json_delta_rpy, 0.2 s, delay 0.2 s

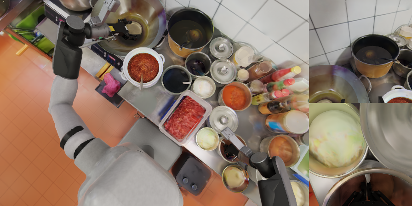R 342 -274 293, 4 17 -98, 96 -26 0, 2. L 469 426 483, 76 -31 -57, -38 -92 -1, 70. Camera 173 63 1187, 13 10 -99, 63 -78 0

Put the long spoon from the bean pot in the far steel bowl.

{"right": {"position": {"x": 1.4, "y": -0.2, "z": 9.7}, "rotation": {"roll": 0.0, "pitch": -0.1, "yaw": -0.1}, "grip": 0.00}}
